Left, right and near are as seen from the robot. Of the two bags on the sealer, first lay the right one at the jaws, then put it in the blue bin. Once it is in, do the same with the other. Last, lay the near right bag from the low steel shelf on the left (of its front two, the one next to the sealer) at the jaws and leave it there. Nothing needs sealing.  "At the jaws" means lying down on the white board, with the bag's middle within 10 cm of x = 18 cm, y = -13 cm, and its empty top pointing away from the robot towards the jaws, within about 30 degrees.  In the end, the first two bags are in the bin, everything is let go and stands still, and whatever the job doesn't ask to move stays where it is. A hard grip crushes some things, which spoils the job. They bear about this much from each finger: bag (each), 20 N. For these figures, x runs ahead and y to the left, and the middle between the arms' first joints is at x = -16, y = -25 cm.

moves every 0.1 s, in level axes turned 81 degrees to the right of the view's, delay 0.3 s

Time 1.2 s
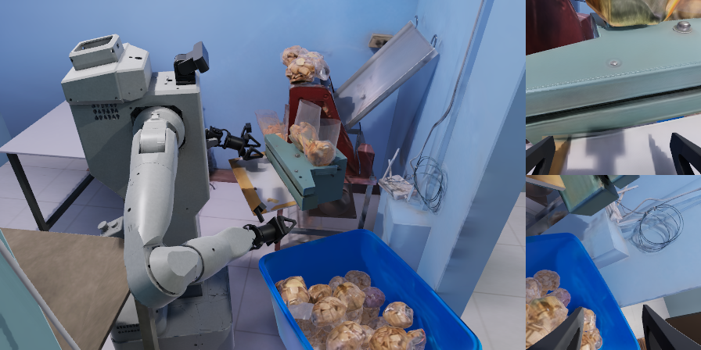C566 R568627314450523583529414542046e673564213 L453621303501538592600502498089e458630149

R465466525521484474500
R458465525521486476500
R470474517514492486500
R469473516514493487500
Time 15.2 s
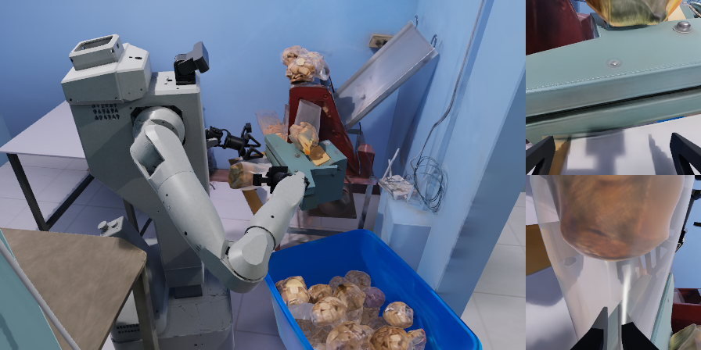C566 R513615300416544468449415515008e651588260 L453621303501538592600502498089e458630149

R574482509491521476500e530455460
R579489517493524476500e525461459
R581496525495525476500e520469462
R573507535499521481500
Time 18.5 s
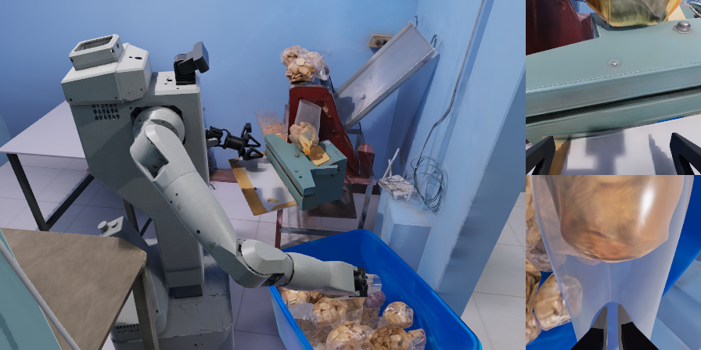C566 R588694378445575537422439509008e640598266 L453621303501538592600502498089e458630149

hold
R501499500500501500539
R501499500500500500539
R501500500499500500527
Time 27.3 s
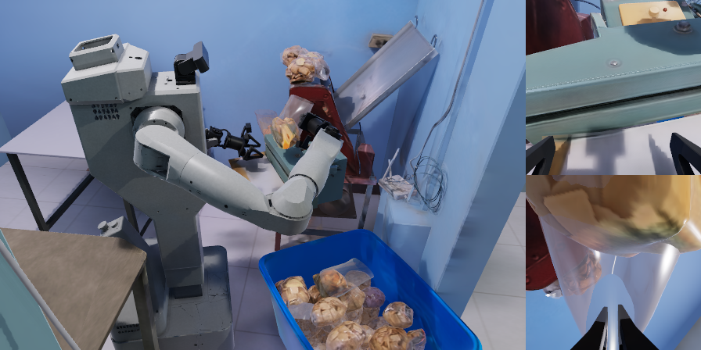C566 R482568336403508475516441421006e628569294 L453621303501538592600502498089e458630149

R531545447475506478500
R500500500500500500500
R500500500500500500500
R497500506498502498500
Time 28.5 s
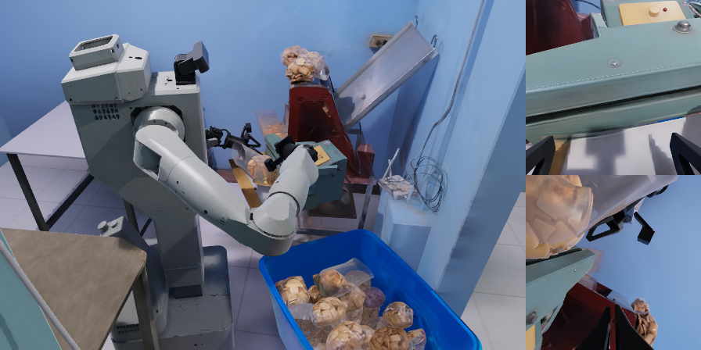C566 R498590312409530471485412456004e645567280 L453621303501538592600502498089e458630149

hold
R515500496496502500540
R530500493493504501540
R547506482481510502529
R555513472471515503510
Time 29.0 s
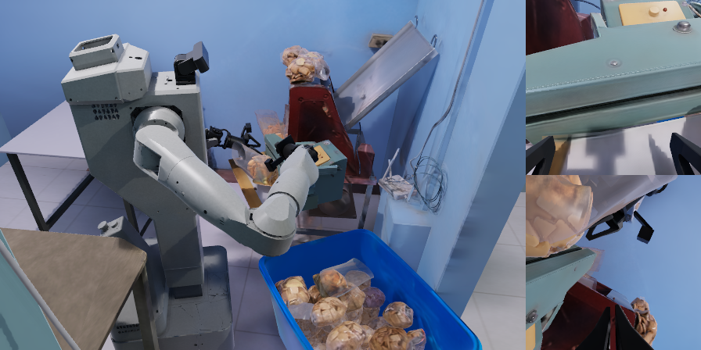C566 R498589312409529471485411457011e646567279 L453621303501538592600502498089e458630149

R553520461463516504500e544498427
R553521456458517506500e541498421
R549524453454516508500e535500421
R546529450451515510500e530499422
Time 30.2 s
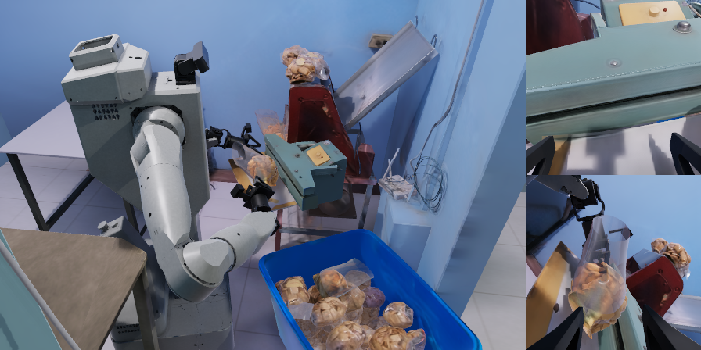C566 R532605283401490495505420559047e670567232 L453621303501538592600502498089e458630149

R499498499
hold
R499499499
hold
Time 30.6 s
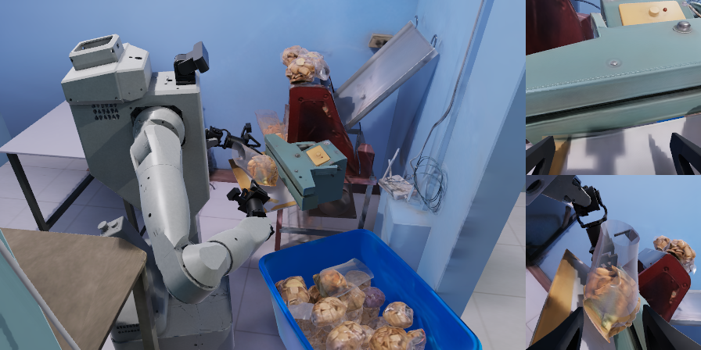C566 R533607280401488495506424564047e670569230 L453621303501538592600502498089e458630149

Re500503497
Re499507494
R500502498e499509492
R500506494e499510491
R500502498e499510491
R500498502e498510491
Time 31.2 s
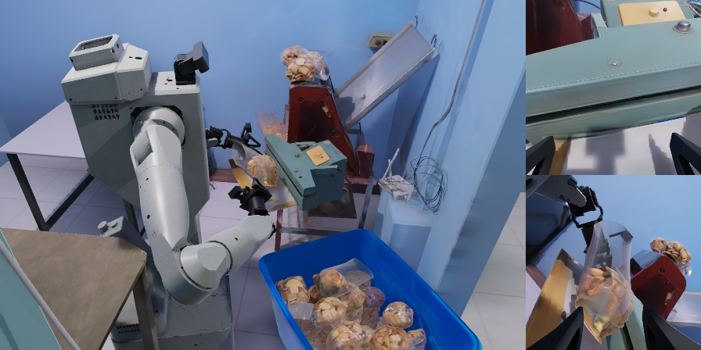C566 R533606282401487495507423563047e670570230 L453621303501538592600502498089e458630149

Re498511490
R500502498e498512489
R500502498e498513489
Re497514488
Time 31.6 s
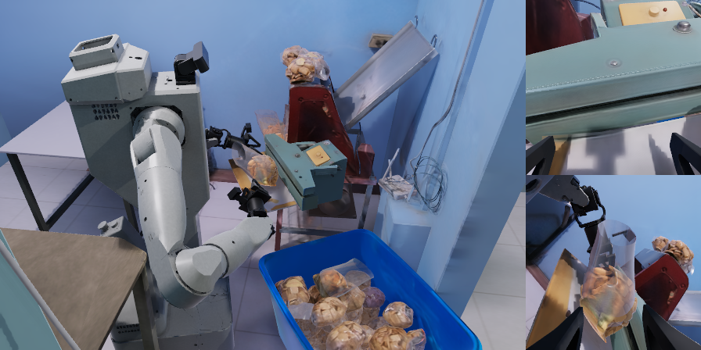C566 R533606281401488495506423563047e670572227 L453621303501538592600502498089e458630149

Re497514488
Re497515487
Re496515486
Re496516485
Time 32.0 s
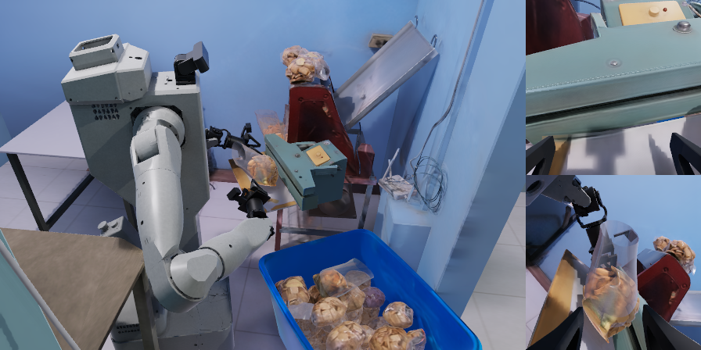C566 R533607281401488495506423564047e669576223 L453621303501538592600502498089e458630149

Re495518484
Re494519482
Re493521480
Re491523478
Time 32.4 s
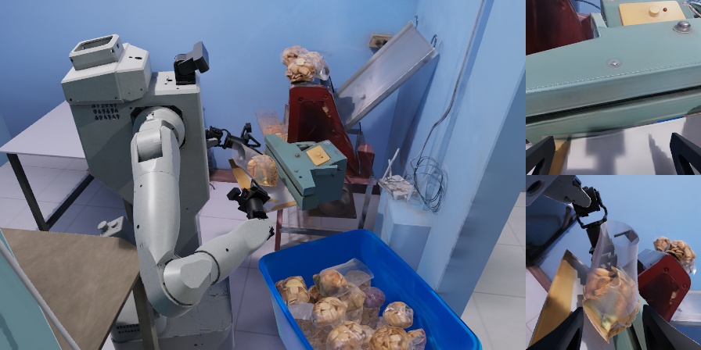C566 R533607280401488495506423564047e668581219 L453621303501538592600502498089e458630149

Re489526475
Re486529472
Re483532470
R502500501e481533470
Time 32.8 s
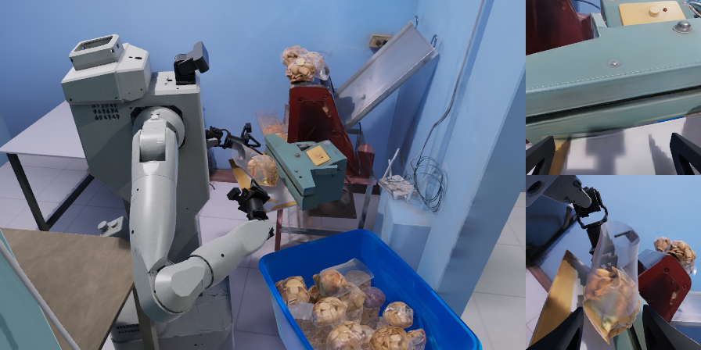C566 R532607280401488494506423564047e666587214 L453621303501538592600502498089e458630149

R503500501e479533470
R503500502e477533470
R503500501e475533470
R503500501e473533471
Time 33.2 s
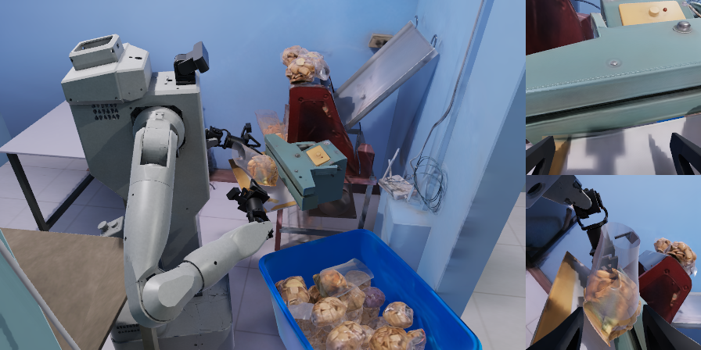C566 R532607280401487494506424564047e661597206 L453621303501538592600502498089e458630149

R503500501e471532471
R503500501e469532473
R503500501e467532474
R502500500e466531475
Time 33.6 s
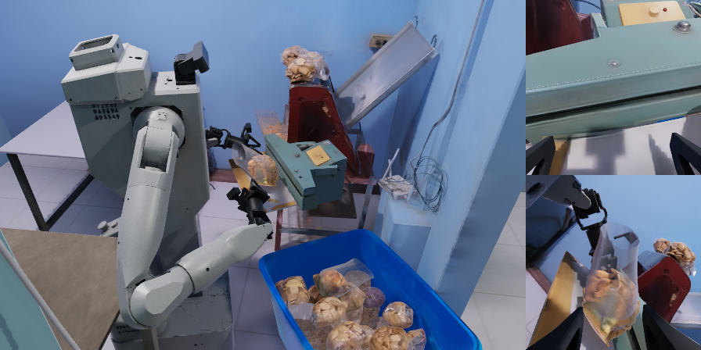C566 R532607280401487494506423564047e653606199 L453621303501538592600502498089e458630149

Re464530477
Re463529478
R502500501e461529480
Re460528481
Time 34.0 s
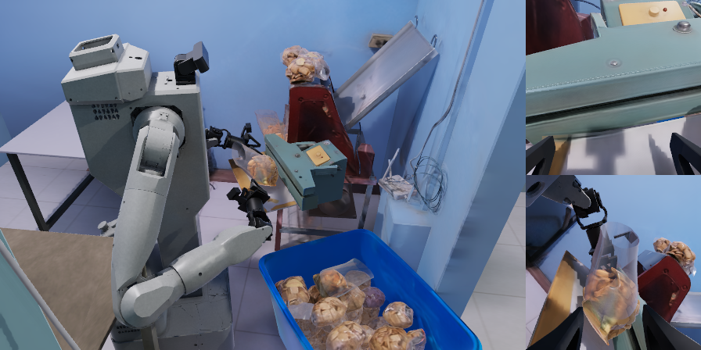C566 R532607280401487494506423564047e644616192 L453621303501538592600502498089e458630149

Re458527482
Re457525483
R500500500
R500500500500500500500
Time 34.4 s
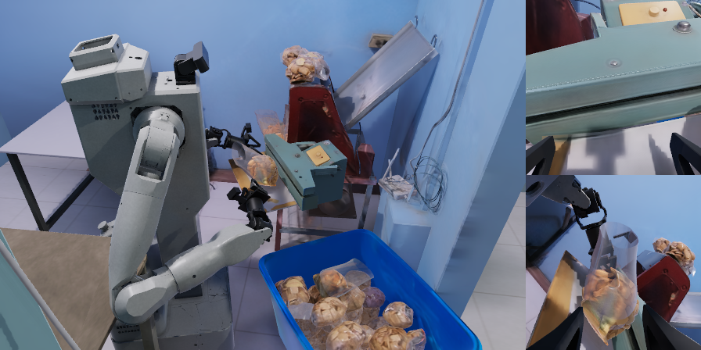C566 R532607280401487494506423564047e634623187 L453621303501538592600502498089e458630149

R498500498
R499504496500498497500
hold
Re496503499
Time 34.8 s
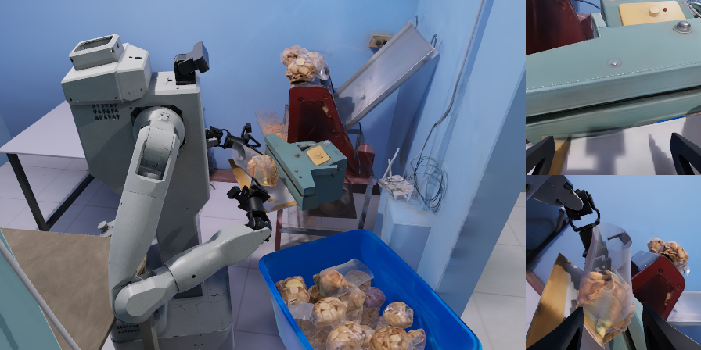C566 R531606280401485495509424565047e634624186 L453621303501538592600502498089e458630149

R502501500e496503499
R502502499
hold
hold
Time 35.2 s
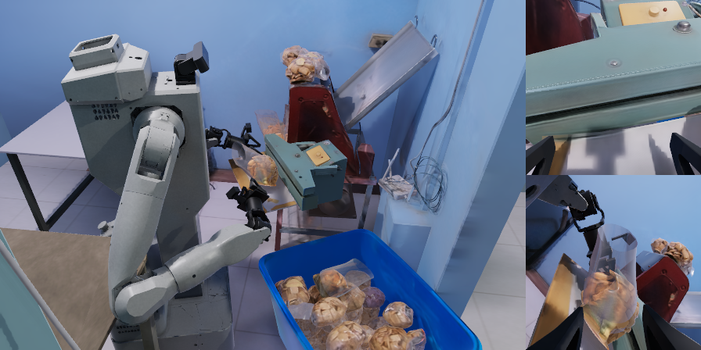C566 R531606280401485495508424565047e635623187 L453621303501538592600502498089e458630149

hold
hold
hold
Re512492506
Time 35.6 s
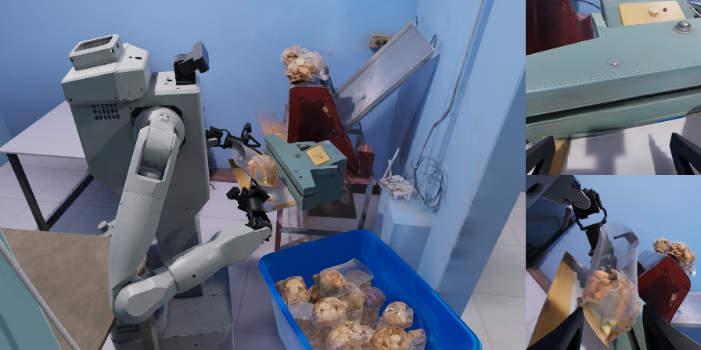C566 R532607280401487494506423564047e634623186 L453621303501538592600502498089e458630149

Re523484511
R501502499e530477516
R503501501e531475519
Re530474520
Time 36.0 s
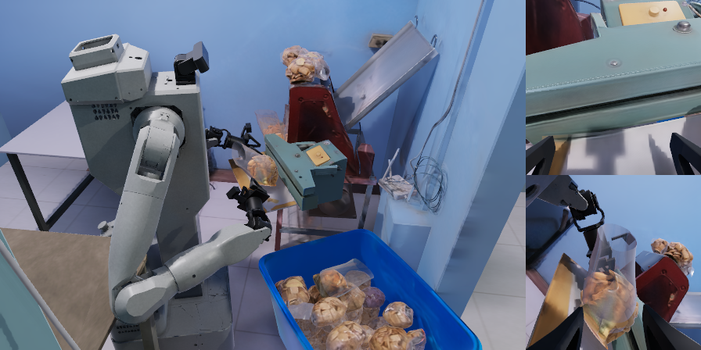C566 R531607280401485495508425565047e635623187 L453621303501538592600502498089e458630149

Re530472521
Re531469523
Re531467525
Re530466526
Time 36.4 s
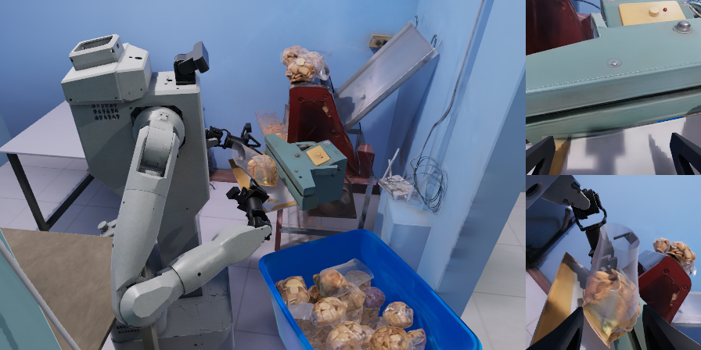C566 R531607280401487494506424565047e645615192 L453621303501538592600502498089e458630149

Re528466526
Re526465527
Re525464528
Re523463529
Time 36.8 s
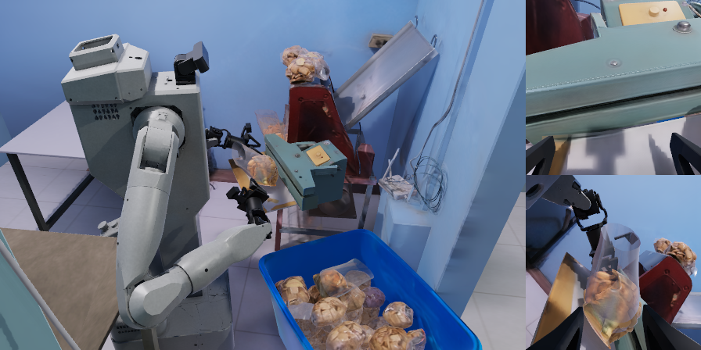C566 R531607280401487494506424565047e654606199 L453621303501538592600502498089e458630149

R502499501e521463529
R502499501e518465528
R503499502e516468526
R503500501e513470523
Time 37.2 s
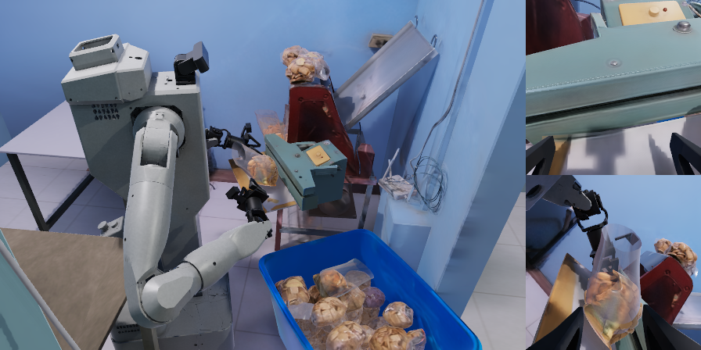C566 R531607279401487494506424565047e661596208 L453621303501538592600502498089e458630149

R503500501e511473521
R503501501e509475520
R503500501e508477518
R502500501
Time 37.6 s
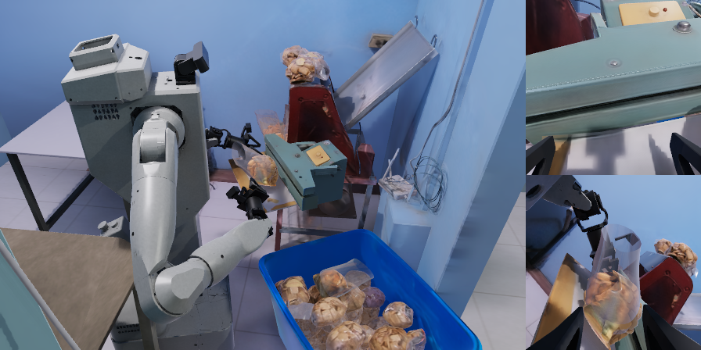C566 R531607279401487493506424565047e665588215 L453621303501538592600502498089e458630149

R502500501
hold
R500504496
R500502499
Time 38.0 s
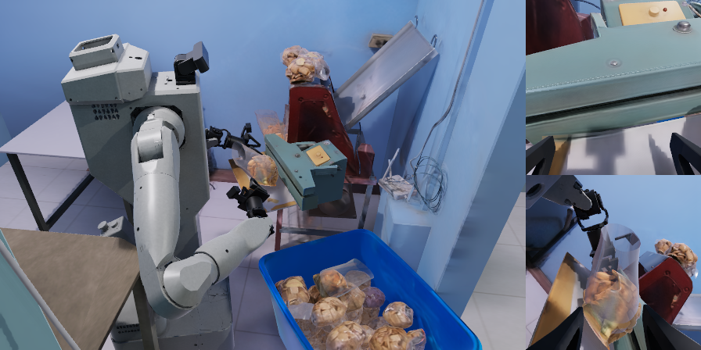C566 R531606280401487493506423564047e667582220 L453621303501538592600502498089e458630149

hold
hold
hold
hold
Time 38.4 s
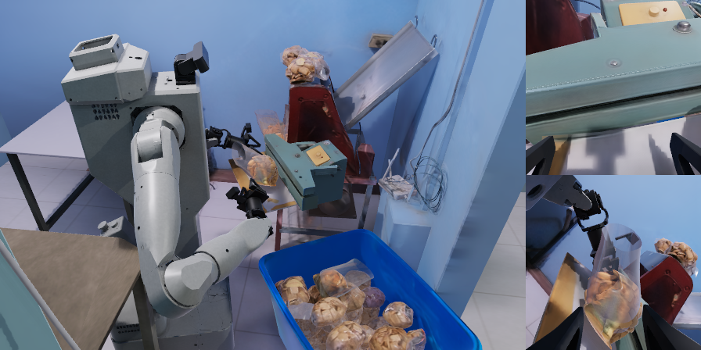C566 R531607280401487494506424565047e668581220 L453621303501538592600502498089e458630149

hold
hold
R489501503500497502494
R479503506500495504494
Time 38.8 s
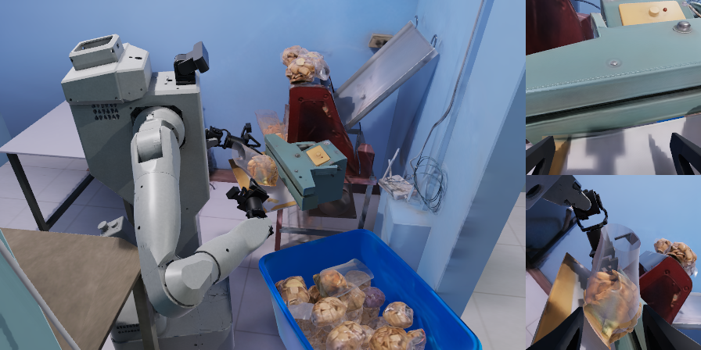C566 R531607280401487494506424565047e667582221 L453621303501538592600502498089e458630149

R469501510500494506500
R464498508499494507500
R464497507500494507500
R465497507500494506500
R465497505500494506500
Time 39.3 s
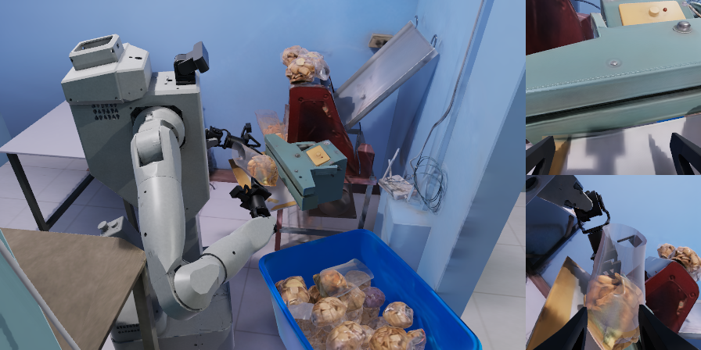C566 R524609282402484488505424565040e662592225 L453621303501538592600502498089e458630149

R466496504500494506500
R471495502499495505500
R477495501499496504500
R487496501
